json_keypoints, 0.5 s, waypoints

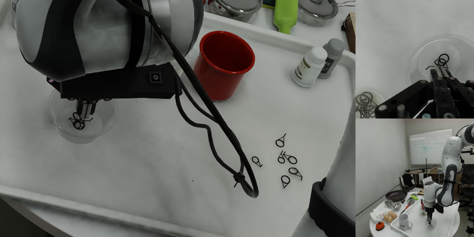R 436 214 39, 0 0 -100, -34 94 0, 1. Camera -93 177 705, 64 -11 -76, 14 -95 26
{"arm": {"points": [436.3, 214.2, 158.6, 440.1, 203.9, 38.6, 432.9, 223.8, 38.5]}}

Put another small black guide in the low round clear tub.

{"arm": {"points": [436.9, 213.8, 159.5, 443.3, 196.8, 39.6, 431.1, 230.8, 39.5]}}
